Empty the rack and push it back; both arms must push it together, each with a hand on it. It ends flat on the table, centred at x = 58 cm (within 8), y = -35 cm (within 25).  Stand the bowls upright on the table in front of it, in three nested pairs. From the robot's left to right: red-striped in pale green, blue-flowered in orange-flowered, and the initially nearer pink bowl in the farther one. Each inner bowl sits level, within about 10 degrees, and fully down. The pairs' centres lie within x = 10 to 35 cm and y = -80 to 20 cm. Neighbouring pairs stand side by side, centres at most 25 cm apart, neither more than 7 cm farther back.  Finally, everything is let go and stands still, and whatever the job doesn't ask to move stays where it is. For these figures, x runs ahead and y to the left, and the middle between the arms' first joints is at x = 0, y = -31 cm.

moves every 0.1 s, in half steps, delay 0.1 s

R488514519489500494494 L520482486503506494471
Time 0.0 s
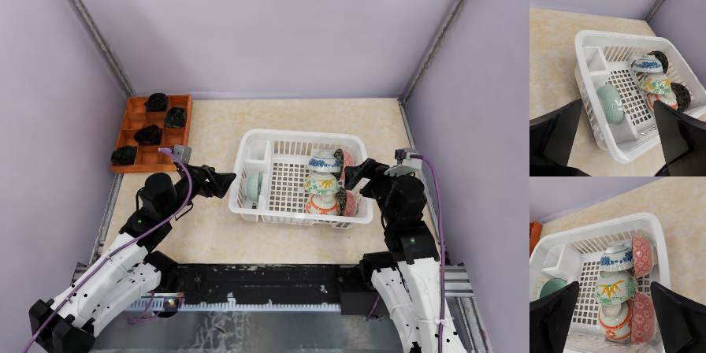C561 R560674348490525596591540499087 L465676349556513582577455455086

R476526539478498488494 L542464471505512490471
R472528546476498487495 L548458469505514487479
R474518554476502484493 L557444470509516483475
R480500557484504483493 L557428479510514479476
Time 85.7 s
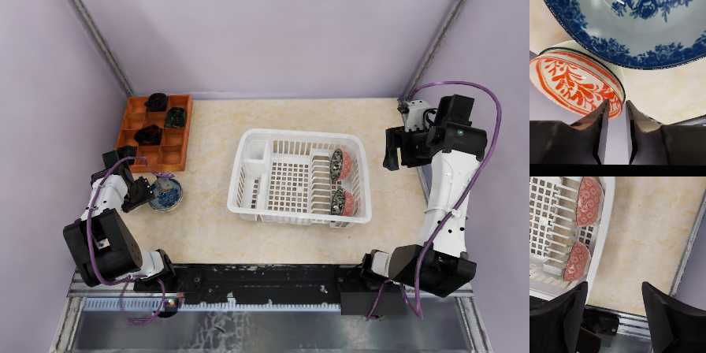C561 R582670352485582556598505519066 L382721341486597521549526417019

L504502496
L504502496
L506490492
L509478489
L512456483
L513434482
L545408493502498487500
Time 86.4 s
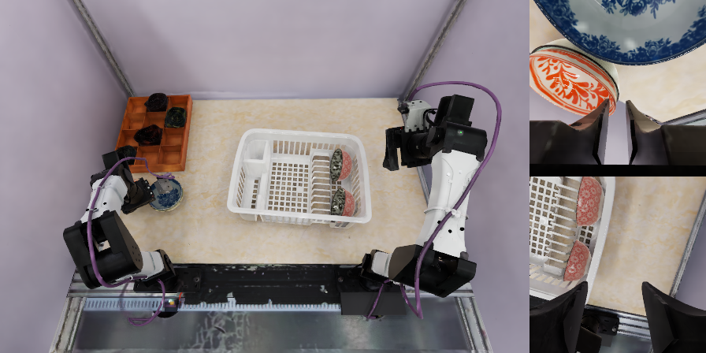C561 R582670352485582555598505519066 L383719338486597519549523416019

L578396501502496473500
L602414503501496466500
L610438497497492462500
L609458487493490463500
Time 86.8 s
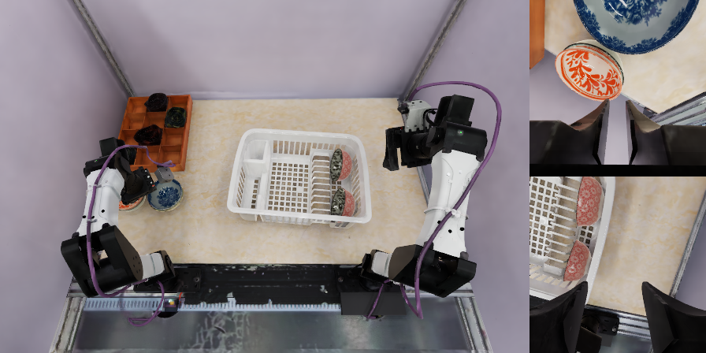C561 R582670352485582555598505519066 L393705342496597523550522416019

L582468488494490470500
L579468497496488473505
L583470501498488472505
L597466507498490469500
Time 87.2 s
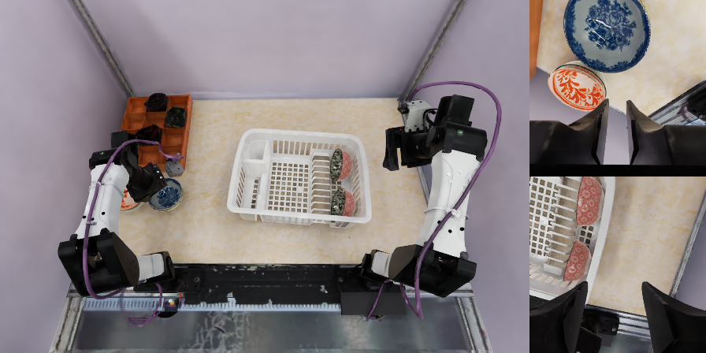C561 R582670352485582555598505519066 L405702341506598520554514417024

L579470508499492473500
L579472508498490472500
L582474508498488472500
L599470511498490469500
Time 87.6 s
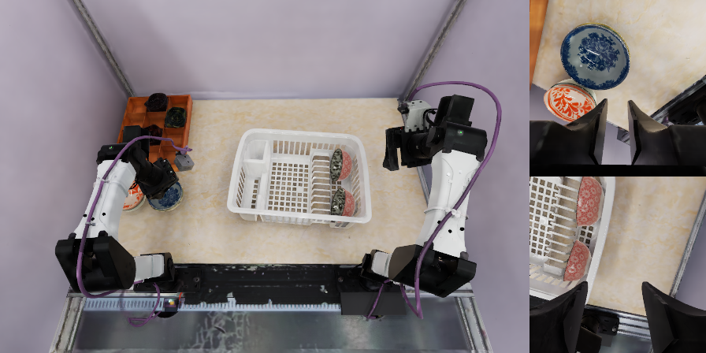C561 R582670352485582555598505519066 L416699342516597520557508418024

L579474511499490473500
L580474512498490472500
L585474514499490470500
L601470520499490467500
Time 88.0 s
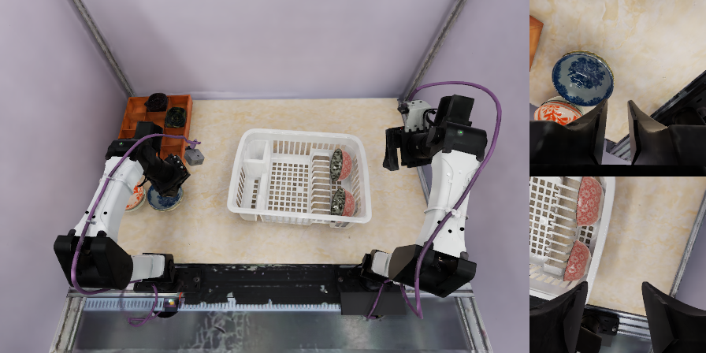C561 R582670352485582555598505519066 L427697343526595519560500420024

L584472519502492473500
L584470525504490472505
L587470528504490469505
L604468531504490466500
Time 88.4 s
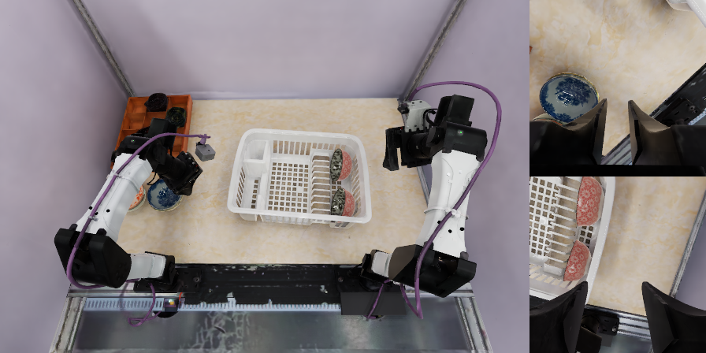C561 R582670352485582555598505519066 L439695344534592519561493421028

L585470529505492470500
L588470529507492469500
L593470531505492468500
L608468533505492465500
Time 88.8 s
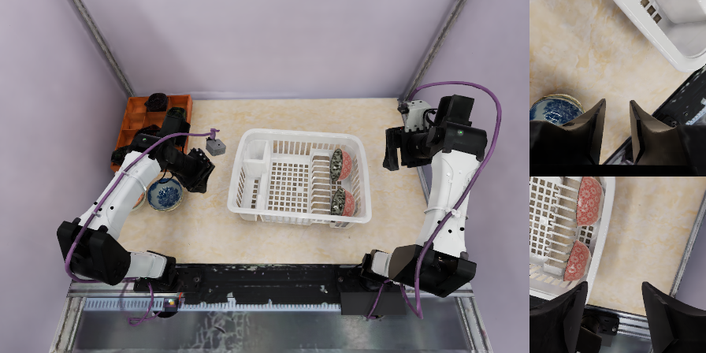C561 R582670352485582555598505519066 L450694346543588520562487423028

L590470531505494470500
L590468534507492469500
L594464535508492468500
L611464536508492462500
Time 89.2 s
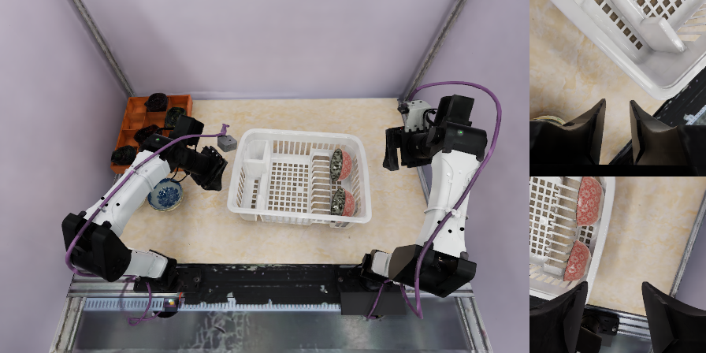C561 R582670352485582555598505519066 L461694347551584520563480425028

L593466531508494468500
L592468534507494466505
L595470534507494466505
L611474533504494463500
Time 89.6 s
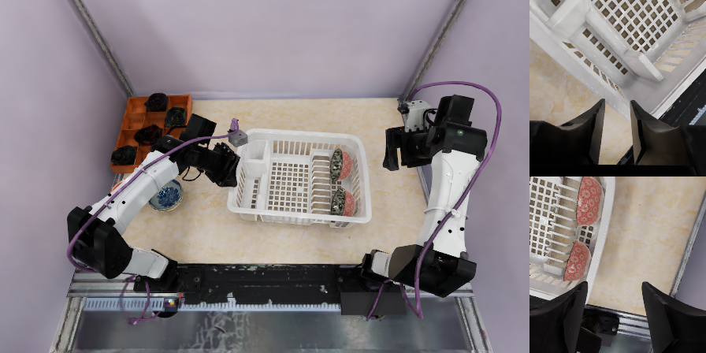C561 R582670352485582555598505519066 L473692350560577523562474426033

L591476527504496469500
L593476528505496468500
L595476528505494468500
L610480528505496465500
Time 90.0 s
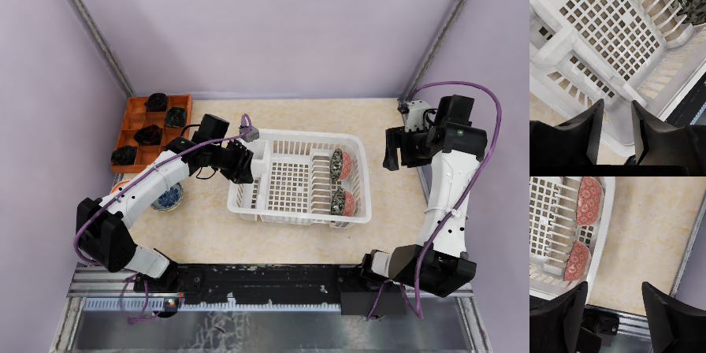C561 R582670352485582555598505519066 L485691353567570525561468427033

L590484522502496470500
L588486524504496469500
L590486525504494466500
L605488524504496463500
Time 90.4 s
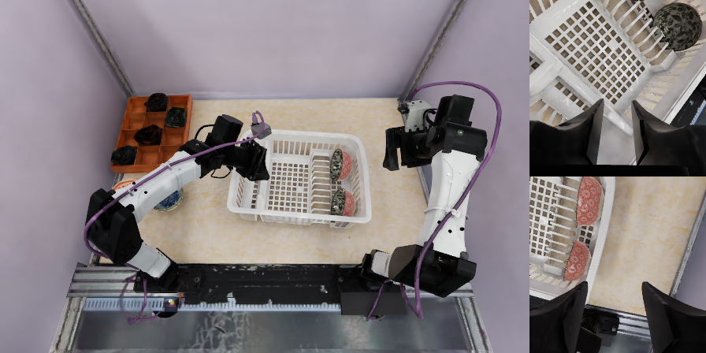C561 R582670352485582555598505519066 L497691355574562527558461429033

L587490519502498470500
L587490522504496469500
L590486525505496468500
L604488525507494463500
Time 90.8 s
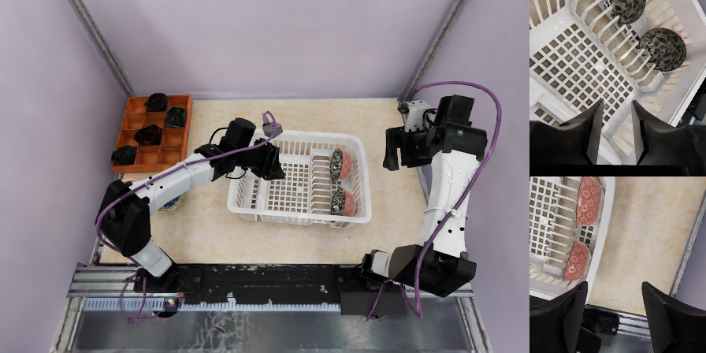C561 R582670352485582555598505519066 L509693357580554527555454430033

L586490521505496470500
L583492523507494469500
L585488529508492468500
L597492532508490465500
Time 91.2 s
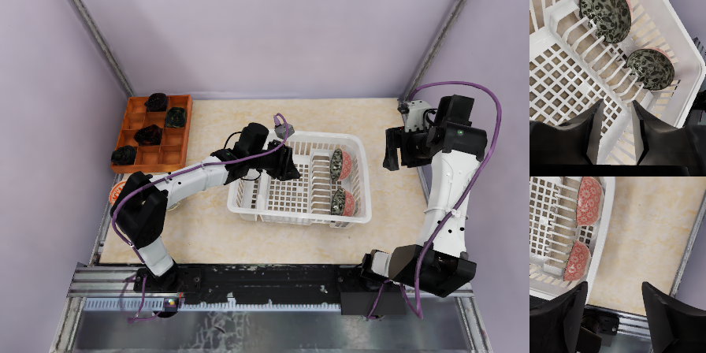C561 R582670352485582555598505519066 L521696359585545528550448431033

L580494526508492471500
L578492528508492468500
L581484533512492464500
L590486536512490461500
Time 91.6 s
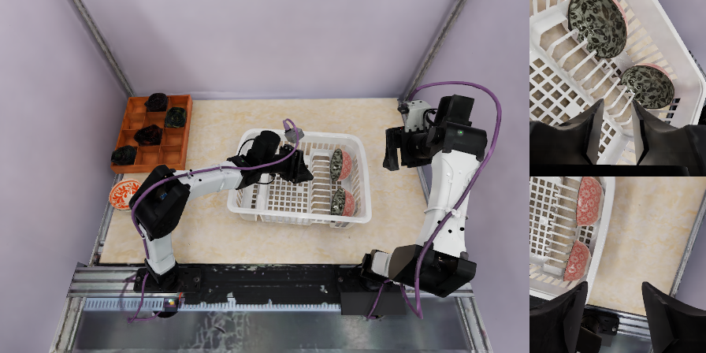C561 R582670352485582555598505519066 L531702360588538529547443433033

L580488529509492466500
L567482527511492468500
L557462531514492465500
L551454534518492464500
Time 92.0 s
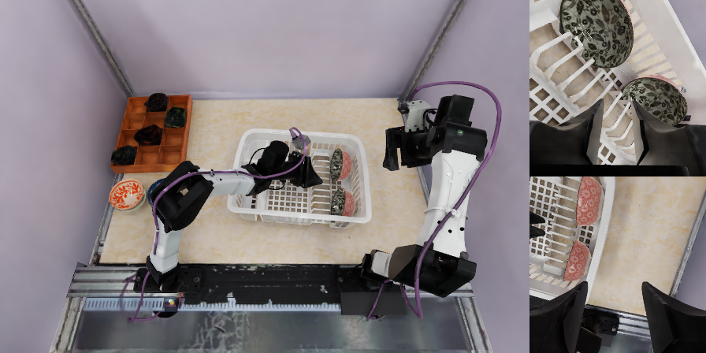C561 R582670352485582555598505519066 L538711361589533530545438435033

L547460530516494468500
L542464524514496471500
L538462522513496473500
L536458521512496475500
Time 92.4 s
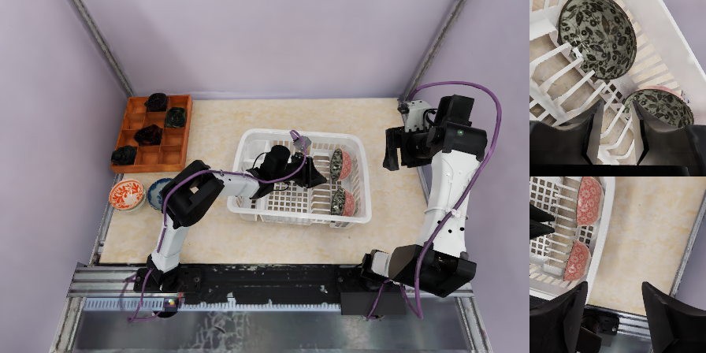C561 R582670352485582555598505519066 L542714363591526532542436435033

L535458519513496476500
L535458517513496476500
L532462516512496478500
L529460516512498481500
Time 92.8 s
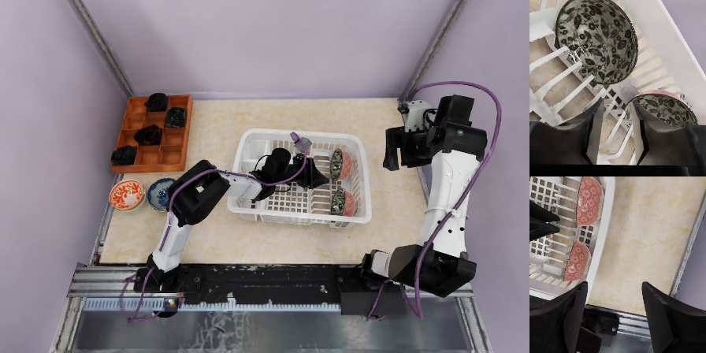C561 R582670352485582555598505519066 L544715363592522533539435435033

L524456516512498483500
L522452515512498483500
L521450516512498483500
L519452515510498485500
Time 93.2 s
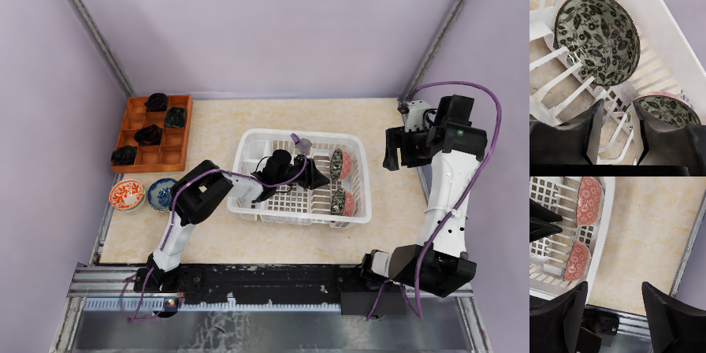C561 R582670352485582555598505519066 L544716364592521533538434435033

L519454515510498485500
L517460512510498488500
L511476506506498492500
L504492502
